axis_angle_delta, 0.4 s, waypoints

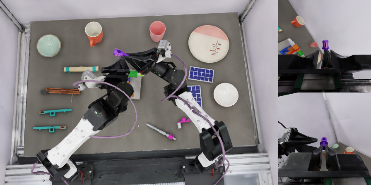R 407 12 404, 44 80 40, 88 -31 -36, 9. L 377 47 412, 96 15 -24, 28 -35 89, 44. Camera -14 -11 1441, 26 -1 -97, -5 -100 0

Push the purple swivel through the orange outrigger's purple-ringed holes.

right gripper: 0.0
left position: -0.4 0.7 1.0; rotation: -0.82 -0.50 0.28 2.0; gripper: 4.5
